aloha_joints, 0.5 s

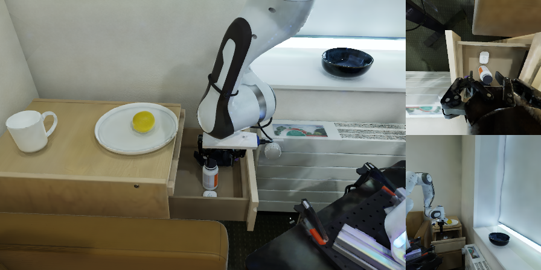R joints 29 39 -6 -132 24 172 32, 470 166 169, 3 2 -100, 56 83 4, 65. Camera -71 564 829, 66 -41 -64, -53 -85 0
[0.503, 0.686, -0.103, -2.295, 0.424, 3.008, 0.567, 0.77]

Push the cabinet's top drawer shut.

[0.105, 0.610, 0.113, -2.470, 0.441, 3.165, 0.318, 0.76]
